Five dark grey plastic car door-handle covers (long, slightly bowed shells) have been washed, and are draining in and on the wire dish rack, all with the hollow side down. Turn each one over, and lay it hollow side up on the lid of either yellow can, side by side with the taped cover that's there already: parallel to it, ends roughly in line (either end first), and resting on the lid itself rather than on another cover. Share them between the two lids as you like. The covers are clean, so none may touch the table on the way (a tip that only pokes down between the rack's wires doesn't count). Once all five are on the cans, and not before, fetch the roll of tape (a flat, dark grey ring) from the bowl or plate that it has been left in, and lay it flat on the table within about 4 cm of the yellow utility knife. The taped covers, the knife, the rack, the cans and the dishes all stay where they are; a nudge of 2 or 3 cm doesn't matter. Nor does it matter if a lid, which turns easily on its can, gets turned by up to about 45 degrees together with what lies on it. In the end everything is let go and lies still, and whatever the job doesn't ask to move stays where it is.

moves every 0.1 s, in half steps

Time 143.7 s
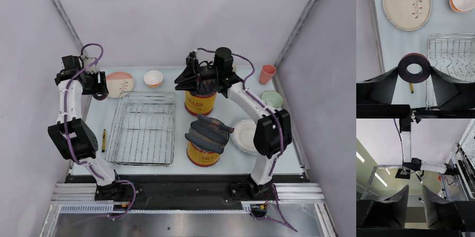C559 R494645373401501486502600496031 L402688400506580559600495497071

L449552455464496508490
L455564453466496507490
L465554464473498504490
L469572470477498502490
L476588473478498501490
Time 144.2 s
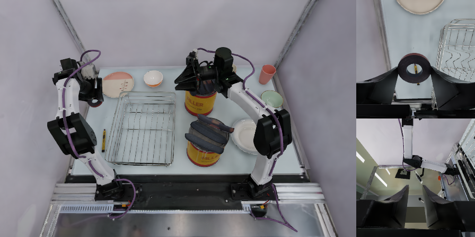C559 R494645373401501486502600496031 L395697395501589546600499500071

L480594475481500501490
L484598487488500501490
L483598497
L485598503
L486578508
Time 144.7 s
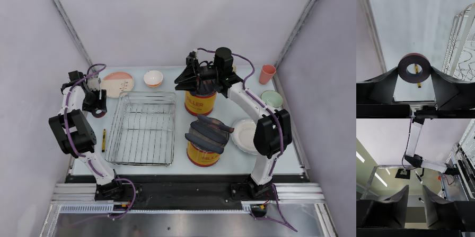C559 R494645373401501486502600496031 L394713391501592539600500500071

L486568512
L486558512
L489556508
L491554504
L491548501
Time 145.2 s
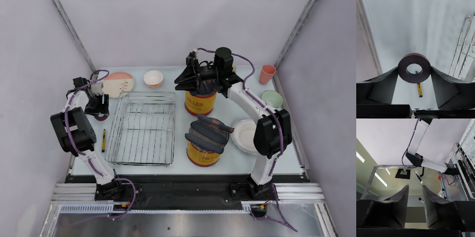C559 R494645373401501486502600496031 L394723392500591540600500500071

L493542500
L492536499
L493534497
L492536496
L494536495
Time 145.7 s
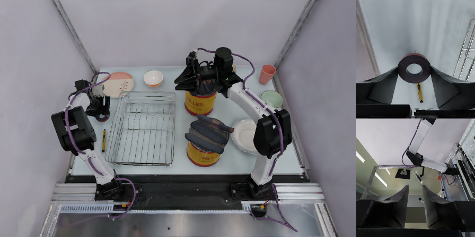C559 R494645373401501486502600496031 L393727393499591542600501500071

L494534492
L495526493
L495520493
L495518493
L494518492
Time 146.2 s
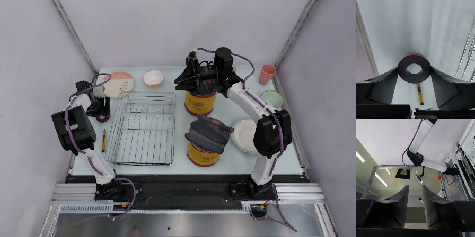C559 R494645373401501486502600496031 L393729393499591542600501500071

L494518492495498496490
L496516491495500496490
L500512493
L502504496
L506498498
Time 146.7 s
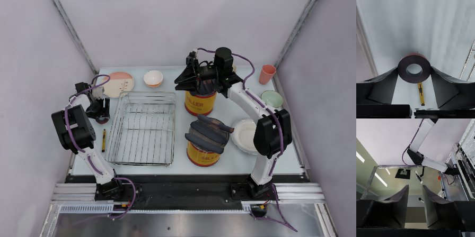C559 R494645373401501486502600496031 L392731392499592540600501500071

L506498498
L506498498
L506498498
L506500498
L503498498
L503500498
hold
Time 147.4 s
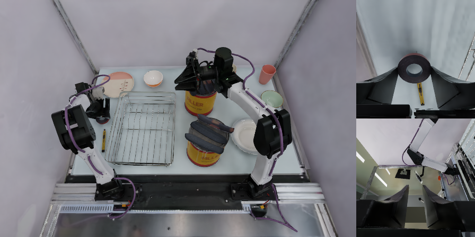C559 R494645373401501486502600496031 L393731392500592540600500500071

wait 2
L500504500
L500510497
L500512497
L499516498
L496514505
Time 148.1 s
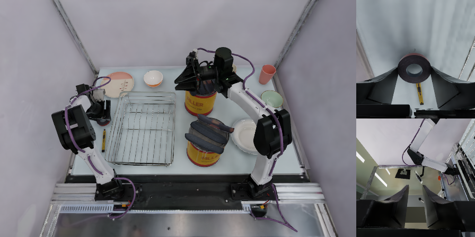C559 R494645373401501486502600496031 L393733390501593538600499500071

L494512509506498501490
L494514512507498503490
L494516512507498503490
L494516512
L494518512
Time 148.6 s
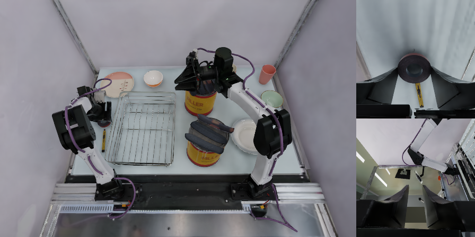C559 R494645373401501486502600496031 L394736389501592538600499500071

L492520513
L494520512
L492522510
L492520513
L492518513
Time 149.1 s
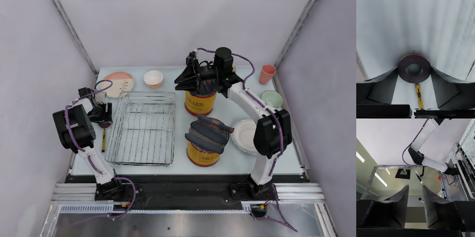C559 R494645373401501486502600496031 L394738389501592538600499500071

L500500500500500500490
hold
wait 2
R502500499500500500540 L500500500500500500514
R502500499500500500540 L500500500500500500512
R500500500500500500540 L500500500500500500511
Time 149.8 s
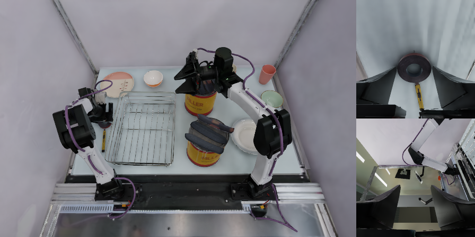C559 R494645373401501486502600496071 L394738389501592538600499500083

R500500500500500500519
R500500500502500499515
R500500500500500500506
hold
hold
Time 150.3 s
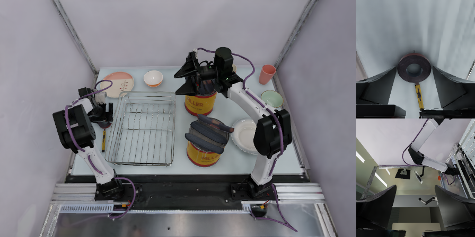C559 R495644373401501486502600496087 L394738389501592538600499500083

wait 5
L500480500
L498460501
L498430501
L497400510
L493380517508500504500
L493394515510500503500
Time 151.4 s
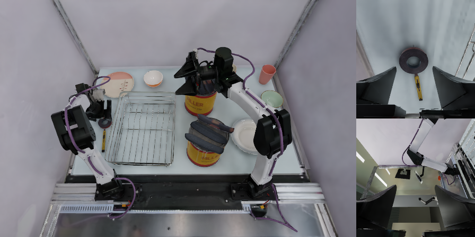C559 R495644373401501486502600496087 L394729389502593536600498500083

L497408507507500503500
L500426500
L500432500
L497430507
L497432507507500503500
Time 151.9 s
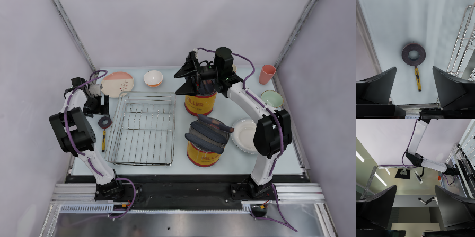C559 R494644373401501486501600497087 L394721388503594535600497500083

L497438510508500504500
L499442508508500504500
L497444510508500504500
L497442510510500503500
L495442511510500503500
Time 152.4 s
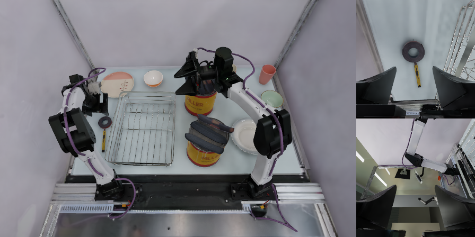C559 R494644373401501486501600497087 L394717388503594534600497500083

L495448511511500505500
L496454512511500505500
L496458512511500505500
L496460512510500503500
L496460512510500503500
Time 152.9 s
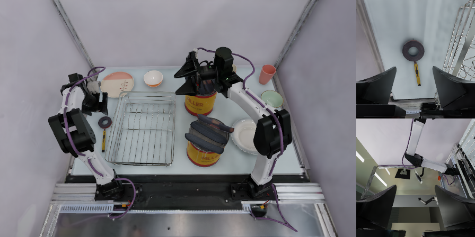C559 R494644373401501486501600497087 L394716388503594534600497500083

L495460513511500505500
L496466512511500505500
L497476507507500503500
L498490504
hold
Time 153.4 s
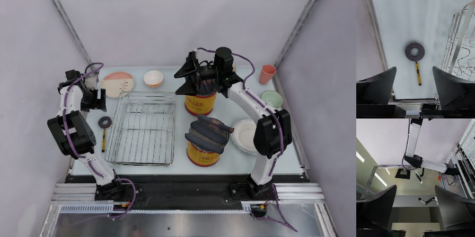C559 R495644373401501486501600497087 L393710389501592539600499500083

L502508499
L502510499
L502508499
L502508499
L502508499
L502508499
L499508498
L499508498
L499508498
L502508499
L502508499
L502506499
L500504500
L500502500
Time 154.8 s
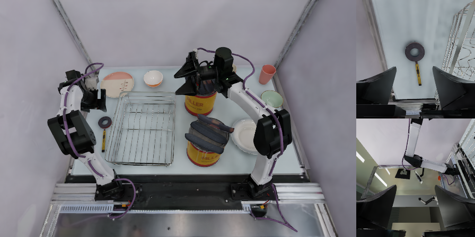C559 R495644373401501486501600496087 L393710389501592539600499500083

hold
hold
hold
hold
hold
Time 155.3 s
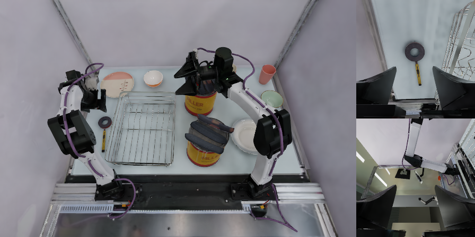C559 R495644373401501486501600496087 L393711389501592538600499500083

hold
hold
hold
hold
hold
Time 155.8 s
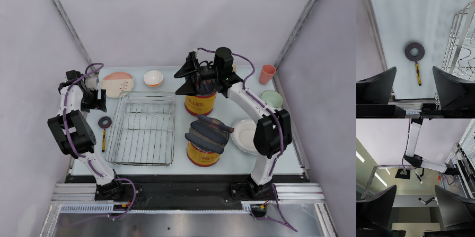C559 R495644373401501486501600496087 L393711389501592538600499500083

hold
hold
hold
hold
hold
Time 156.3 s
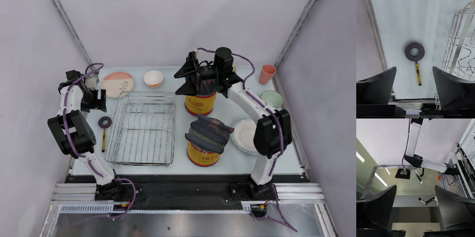C559 R495644373401501486501600496087 L393711389501592538600499500083

done
